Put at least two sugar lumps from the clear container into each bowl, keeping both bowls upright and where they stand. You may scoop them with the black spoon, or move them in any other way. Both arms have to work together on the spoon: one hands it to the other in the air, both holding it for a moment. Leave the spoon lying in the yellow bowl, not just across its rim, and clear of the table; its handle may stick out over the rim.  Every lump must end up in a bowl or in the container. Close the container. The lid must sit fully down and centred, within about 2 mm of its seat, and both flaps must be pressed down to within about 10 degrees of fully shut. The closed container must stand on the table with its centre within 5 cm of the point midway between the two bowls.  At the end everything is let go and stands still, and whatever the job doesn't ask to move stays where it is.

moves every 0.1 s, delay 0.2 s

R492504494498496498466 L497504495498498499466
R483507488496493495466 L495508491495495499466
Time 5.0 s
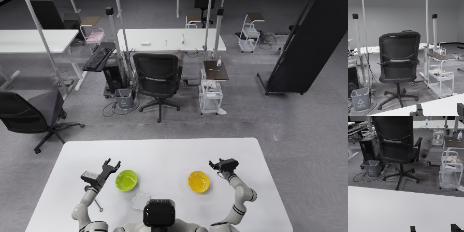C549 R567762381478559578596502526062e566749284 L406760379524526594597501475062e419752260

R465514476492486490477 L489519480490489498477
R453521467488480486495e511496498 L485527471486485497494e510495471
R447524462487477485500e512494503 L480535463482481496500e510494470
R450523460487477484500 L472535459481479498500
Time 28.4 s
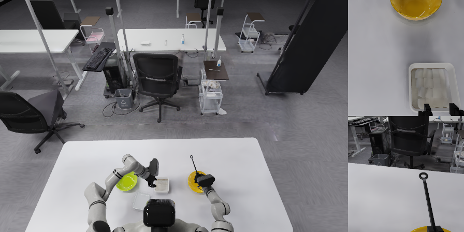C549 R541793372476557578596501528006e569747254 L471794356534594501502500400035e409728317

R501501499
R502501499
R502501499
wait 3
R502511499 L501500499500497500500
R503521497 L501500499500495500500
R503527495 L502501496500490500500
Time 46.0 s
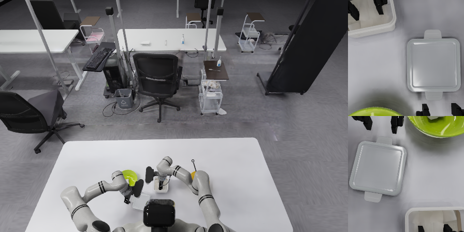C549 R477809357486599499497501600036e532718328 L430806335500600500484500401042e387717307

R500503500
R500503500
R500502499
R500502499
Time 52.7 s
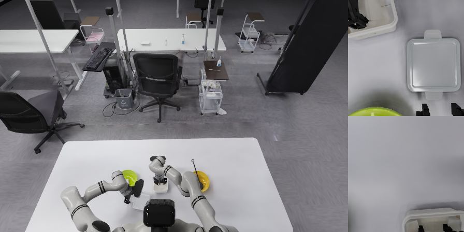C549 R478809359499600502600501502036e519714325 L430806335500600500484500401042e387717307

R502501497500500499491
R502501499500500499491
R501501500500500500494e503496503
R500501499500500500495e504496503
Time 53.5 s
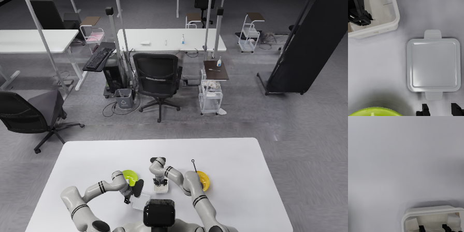C549 R479810358500600503600500502033e521714326 L430806335500600500484500401042e387717307

hold
hold
hold
hold
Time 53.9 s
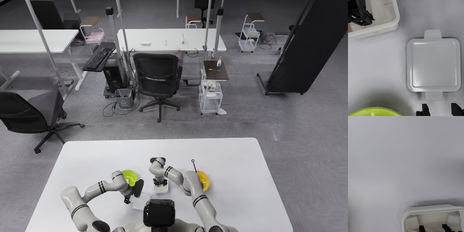C549 R479810358500600502600500502032e521714326 L430806335500600500484500401042e387717307

R500489501 L502506500
R500478501 L505512500
R503463501500499500500 L508516499
R504453502500498500500 L510517499
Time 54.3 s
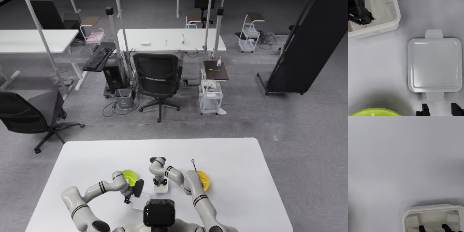C549 R479806358499600502600500502032e523712327 L431808335499600500484500401042e388719307

R520466505501486500500 L509511498
R534483506502474501500 L508505498
R553497506501464501500 L505503499
R561502508501458501500 L503502500
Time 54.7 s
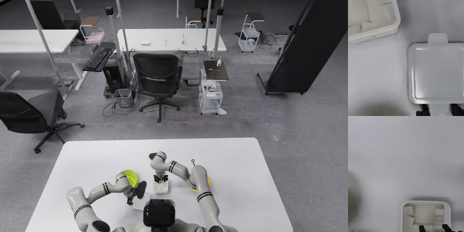C549 R485792358498600503597502524032e534708331 L434813335500600500484500401042e390722307

R565504508501457501500 L501502500
R563503507501457501500 L501502500
R563503507502457501500 L500502500500500500487
R563503507502456501500 L500502500500499500487
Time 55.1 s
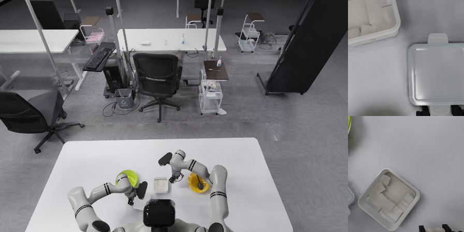C549 R509793361494600502560502580032e557709331 L435813335500600500483500401042e391722308

R559505506501460501500 L500501500500500500490
R553506505501465501500
R534521503500479501500e514513488
R519536502500491500500e501523491
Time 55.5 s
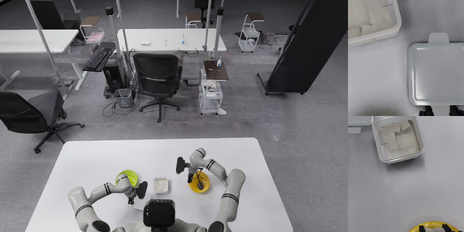C549 R531795364491600499501501600032e572709326 L435814335500600500484500401032e391723308

R503536497499496501500 L500500499500500500506
R498528497
R497514499500499501514
R498505498500499500508
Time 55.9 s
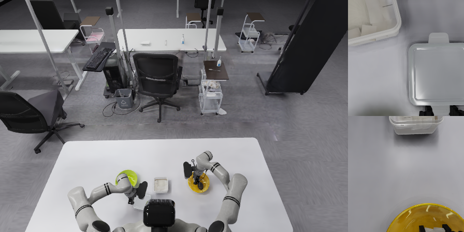C549 R537807365491600499493501600032e574714323 L435814335500600500483500401032e391723308

R499491500
R499482500
R492467500500500503460
R485457499500500505460
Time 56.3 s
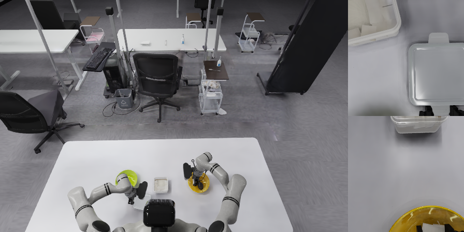C549 R536806364491600498493501600041e575714323 L435814335500600500483500401032e391723308

R464465496500500512473
R446478492500500518493
R439486488499501521500
R438488488498501521500e495525492
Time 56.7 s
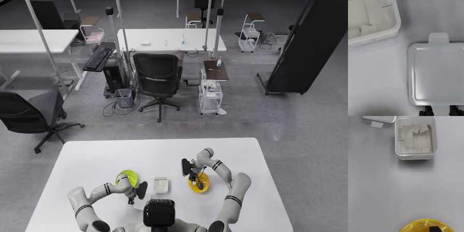C549 R522792362475597498493500600000e576711323 L435814335500600500483500401032e391723308

R454492491498500515500e493522494
R469496492499499510500
R485498496500500505500
R494499498
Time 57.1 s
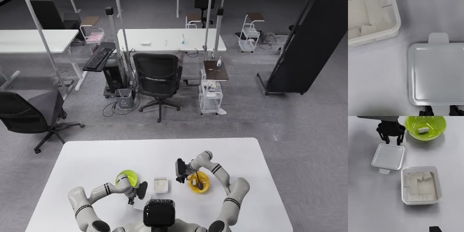C549 R504788359455589497494501600000e576717321 L435814335500600500484500401032e391723308

hold
hold
hold
L500500500500500500490
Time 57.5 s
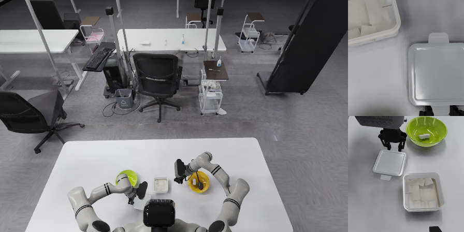C549 R503788358453588497494501600000e575718320 L435814335500600500484500401032e391723308

L500499500
L500489500
L499480501
L499464504
L499452503
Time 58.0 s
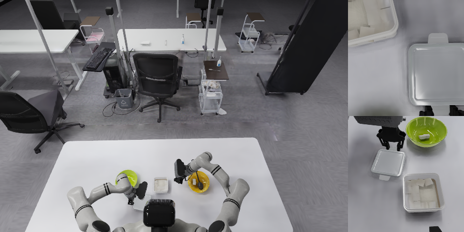C549 R502788358453588497494500600000e575719320 L435810334500600500484500401032e390720309

L501448505501500501490
L502449506500499501490
L516465519500495498490
L527482531501491496490
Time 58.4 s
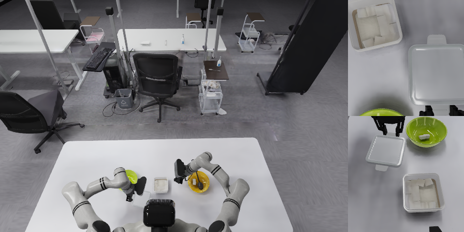C549 R502788358453588497494500600000e575719320 L436790335500600499485499401032e390713313

L538497538501488494490
L544504540500488494490e536511520
L537505532500491495490e531510515
L529504521500494496490
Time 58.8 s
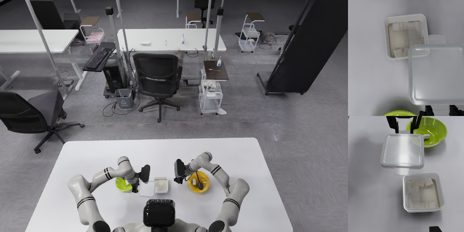C549 R502788358453588497494500600000e575719320 L448787350506600500503500400032e398710320

L515502511501497498490
L507499505
L502499501
L502499501
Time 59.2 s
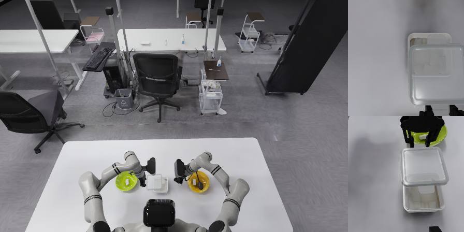C549 R502788358453588497494500600000e575719320 L454789354509600500508500400032e405712324

L502499502
L501499502
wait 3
L507503501500501501490
L514506501499501503490
L524513501499501506490
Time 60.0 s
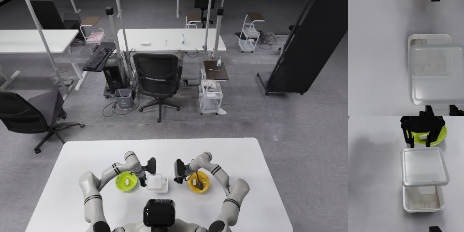C549 R502788358453588497494500600000e575719320 L455789355509600501508500400032e408712325

L530518502500502508490
L523518499500502505490
L513517498
L500512499
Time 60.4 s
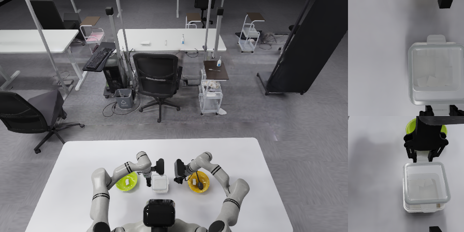C549 R502788358453588497494500600000e575719320 L465795356501600500506500400032e417713328

L497508498499500498490
L495505499499500497490
L493504500500499496490
L496504500500499496490
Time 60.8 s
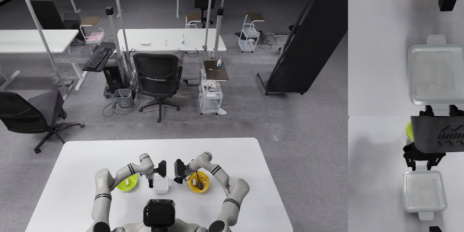C549 R502788358453588497494500600000e575719320 L464799356502600500506500400032e418716327

L496506499500499497490
L499505499500500497504
L499505500
L499503500500500499514
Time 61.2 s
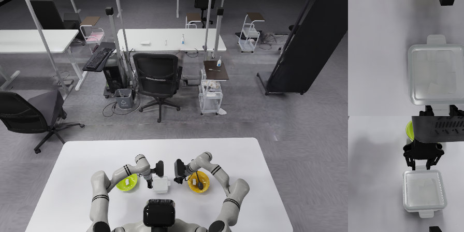C549 R502788358453588497494500600000e575719320 L464800356507600500506500400032e415717326

L499501500500500499511
L499501499500500500507
hold
L497493499
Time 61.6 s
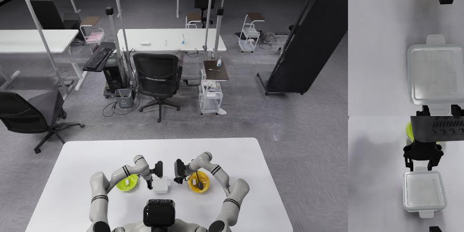C549 R502788358453588497494500600000e575719320 L464801356509600501506500400042e414718325

L496486499
L495487501500499496500
L495491500500499492500
L493497499500499489500
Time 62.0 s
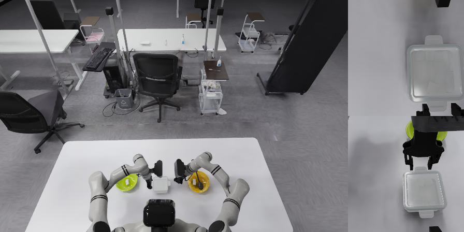C549 R502788358453588497494500600000e575719320 L464797356511599501505500400042e411717324

L495499500500499487500
L495501500500498487500
L496501499500498487500
L496501498500499488460
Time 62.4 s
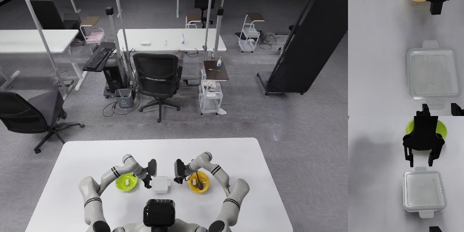C549 R502788358453588497494500600000e575719320 L463796356528596502506500400042e401720318

L496500499500499489460
L497500500500498494471
L497501500499498499491
hold
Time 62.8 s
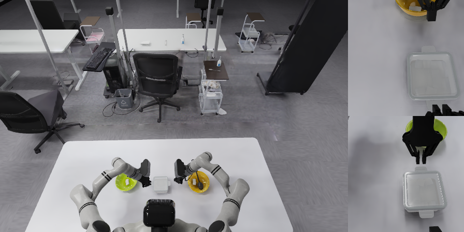C549 R502788358453588497494500600000e575719320 L462796356542591503507500400000e395722312

hold
hold
hold
hold
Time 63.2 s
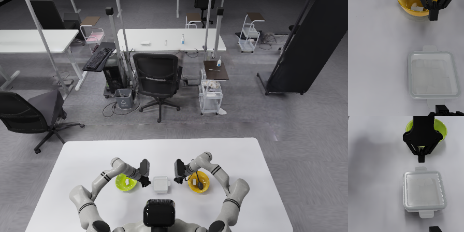C549 R502788358453588497494500600000e575719320 L461796356542591503507500400000e395723312

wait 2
R496506500 L500502500
R492511500500500499500 L501504500
R486520500500499497500 L503508501
R480526501500499496500 L505511501
R482525499500499497500 L504511501
R488521499 L502509500
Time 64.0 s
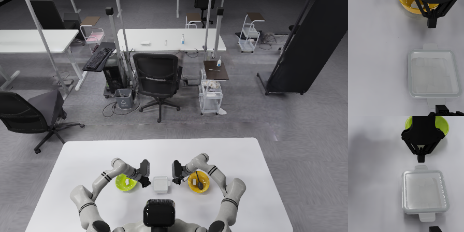C549 R498796359456590497494501600000e571721321 L462798356541591502507499400000e396724312

R496516500 L501509500
R499511499 L501510500
R499509499 L502509500
R499509499 L502509500
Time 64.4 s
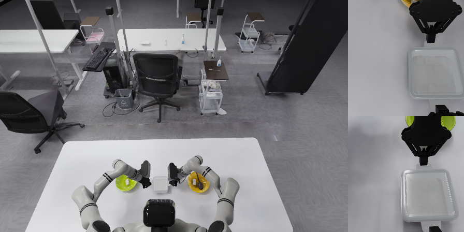C549 R495802358457590497493500600000e566724322 L462802356541591502507499400000e397725311

R498508499 L503507500
R497507499 L504506500
R497504499 L505503500
R496501499 L506501500
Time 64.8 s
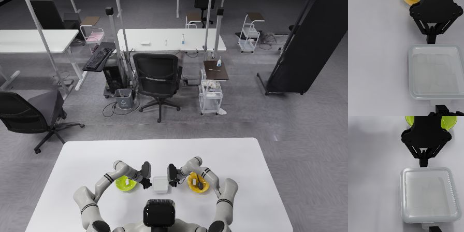C549 R494805358457590497493500600000e565725322 L463805356541591502508499400000e398726311

R496500499 L506500501
R496500499 L506500501
R497500500 L504499501
R498500500 L503499501
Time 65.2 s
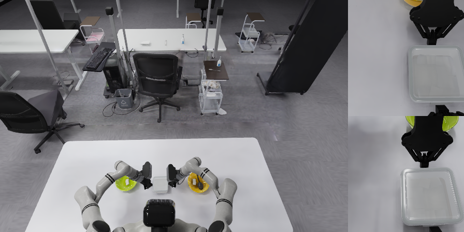C549 R493805358457590497493501600000e564725322 L464805356541591502507499400000e399727311

R501500500 L500499500
R504499500 L497499500
R508499500 L493499500
R512499501 L490499501
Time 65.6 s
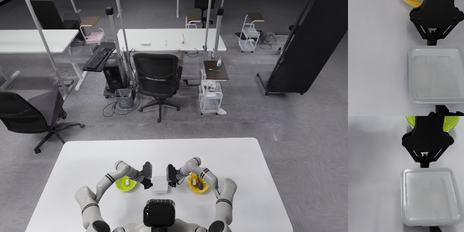C549 R493805358457590496493501600000e564725321 L464805356541591502507499400000e399727311

R509500501 L493499500
R504500501 L497500500
hold
hold
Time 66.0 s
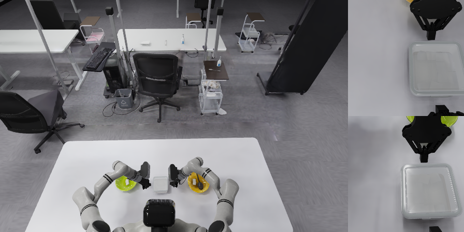C549 R495805358457590497493500600000e566725321 L461805356541591502507499400000e397726310

hold
R506492500 L496492500
R510484501 L491484499
R519467502500500500537 L481467500501500499537
R527453502500500501537 L473453499500500498537
R531447504500500502529 L469447500500499498529
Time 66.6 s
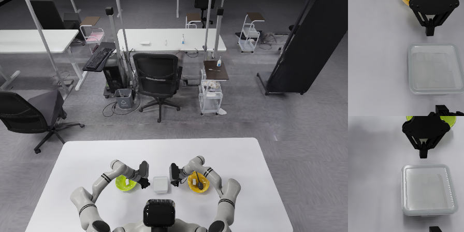C549 R499798358457590496492501600008e570721321 L458798355543590502507500400008e393723309

R532448503500501502509 L469447499501500498509
R523461502500501502500 L477462499
R516475501 L484476499500500500500
R508490500 L493489499
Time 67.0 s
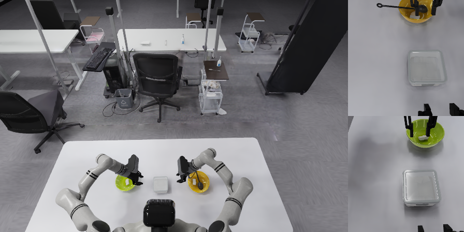C549 R509778360453588496493500600036e579714321 L448778355546589504507500400036e386714307

R503497501e499502500 L497496501
Re498504500
R499501499
hold
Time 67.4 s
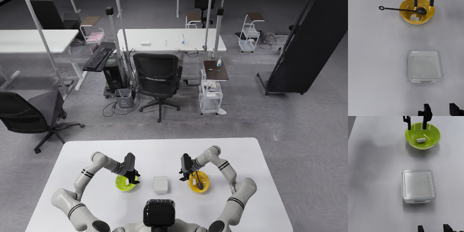C549 R511775360453588496493500600036e580711321 L446775355546589503507500400036e384712307

hold
hold
hold
hold
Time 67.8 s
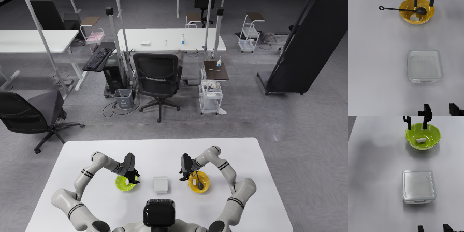C549 R511775360453588496493501600036e580712321 L446775355546589503507500400036e384712307

hold
hold
hold
hold
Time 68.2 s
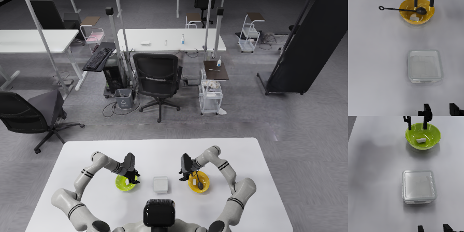C549 R511775360453588496493501600036e580712321 L446775355546589503507500400036e384712307

hold
hold
hold
hold
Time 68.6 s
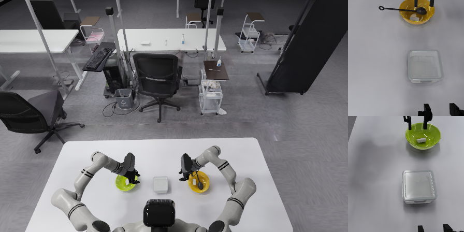C549 R511775360453588496493501600036e580712321 L446775355546589503507500400036e384712307

done
